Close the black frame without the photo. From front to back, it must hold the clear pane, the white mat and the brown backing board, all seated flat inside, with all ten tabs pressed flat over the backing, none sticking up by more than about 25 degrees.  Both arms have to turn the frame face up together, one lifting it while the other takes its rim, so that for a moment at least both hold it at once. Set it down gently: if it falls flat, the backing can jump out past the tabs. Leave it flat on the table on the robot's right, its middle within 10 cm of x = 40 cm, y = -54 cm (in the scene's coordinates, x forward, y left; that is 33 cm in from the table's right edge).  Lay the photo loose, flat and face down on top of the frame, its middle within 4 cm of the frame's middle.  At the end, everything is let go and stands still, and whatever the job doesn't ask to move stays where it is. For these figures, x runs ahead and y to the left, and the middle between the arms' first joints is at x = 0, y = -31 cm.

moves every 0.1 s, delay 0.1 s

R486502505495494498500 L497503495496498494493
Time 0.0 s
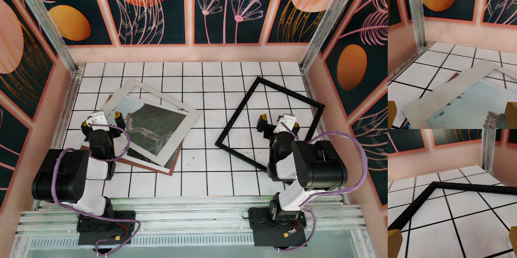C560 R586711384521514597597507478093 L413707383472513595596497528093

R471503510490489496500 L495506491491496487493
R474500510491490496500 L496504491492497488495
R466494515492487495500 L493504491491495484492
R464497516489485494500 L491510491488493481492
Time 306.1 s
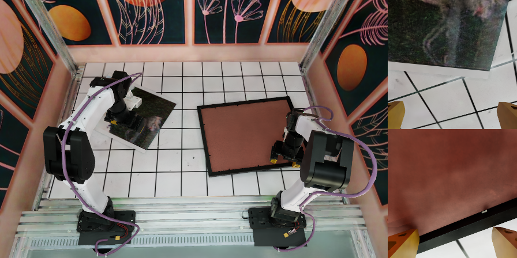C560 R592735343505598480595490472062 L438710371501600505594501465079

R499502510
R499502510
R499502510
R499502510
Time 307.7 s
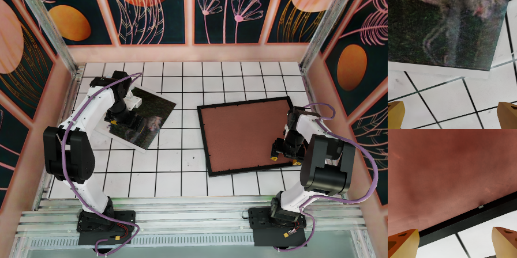C560 R592732345506599484596490472062 L438710371501600505594501465079

R499495507505499499500
R500495507505499499500
R500495506505499499500
R500496506505500499500
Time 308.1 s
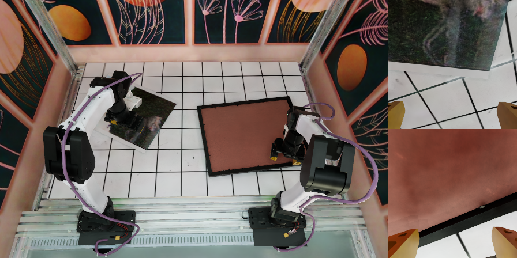C560 R592731345506599486596490473062 L438710371501600505594501465079

R500498504503500500500
hold
hold
hold
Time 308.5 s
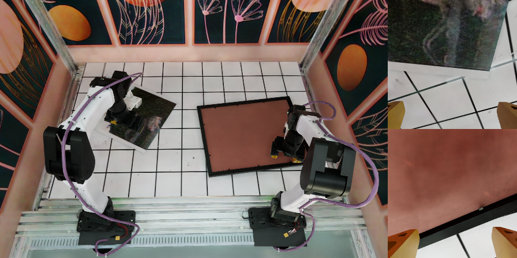C560 R592730347507599489596490473062 L438710371501600505594501465079

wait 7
R500505499498500501500
R500508500496500501500
R499511500494499501500
R499512500493499502500
R500508502496500501500
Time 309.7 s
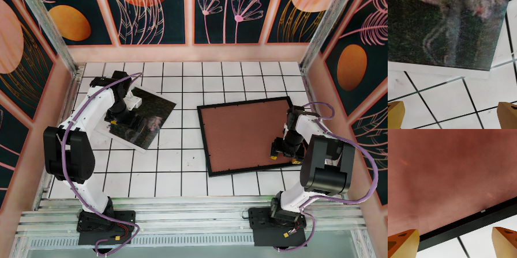C560 R592733346506599484596490473062 L438710371501600505594501465079

R500506504497500501500
R500506505498500501500
R500506505
R500504506
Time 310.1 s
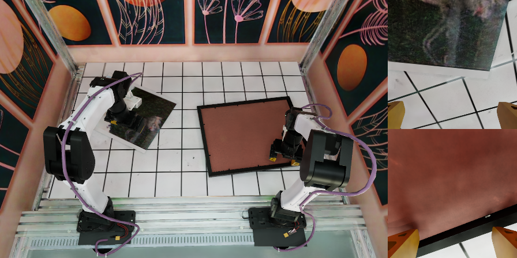C560 R592735345505598481596490473062 L438710371501600505594501465079

R500502506
R500502506
R500502506
R500502506
R500502506
R501502506
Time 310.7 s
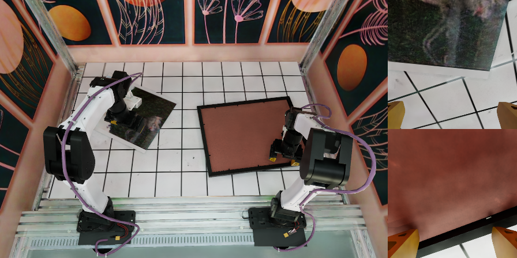C560 R592735345505598480596490474062 L438710371501600505594501465079

R501502506
R501502506
R500502506501494501500
R499503506501488502500
R498504507501483503500
R497505506500479503500
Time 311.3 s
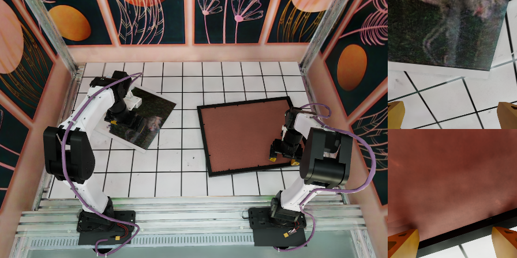C560 R592735345505598480597490479062 L438710371501600505594501465079

R496506507501477503500
R495507508501475504500
R495508508501475504500
R494508507501474505500
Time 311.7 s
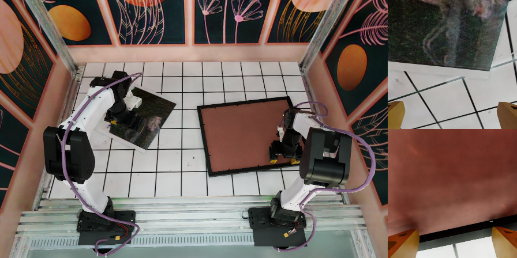C560 R592735345507598479600492497062 L438710371501600505594501465079

R494509507501480505500
R495509504501487505500
R493511501500492506500
R492513500499495508500
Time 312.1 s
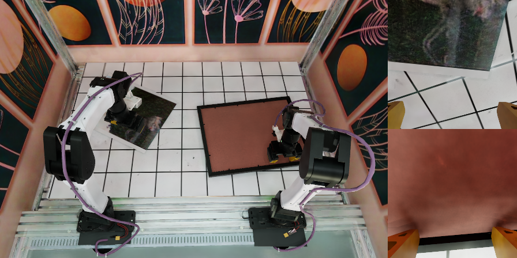C560 R591736347508598482599494512062 L438710371501600505594501465079

R490515498498496510500
R488517498498497512500
R488517498498496512500
R488517497497495511500
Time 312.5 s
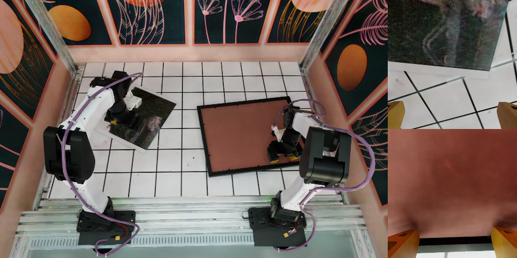C560 R591736348504598482599498516062 L438710371501600505594501465079

R487517497497495510500
R488517497497494509500
R488517497497493510500
R488517498497492510500
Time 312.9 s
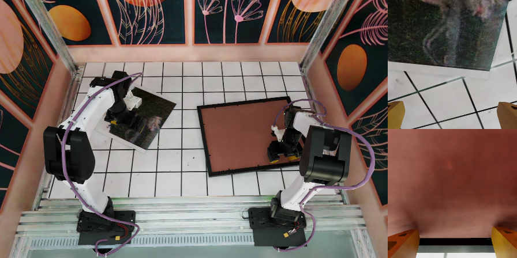C560 R591736348504598481598500518062 L438710371501600505594501465079

R487517498498493510500
R487517498498494510500
R495495503501498503500
R502473509503501497500
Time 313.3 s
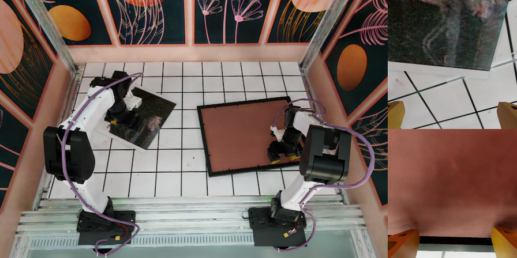C560 R591736348504598480598500520062 L438710371501600505594501465079

R499464509503503498500
R495456505502505500500
R479465491499501502500
R464476481497496503500
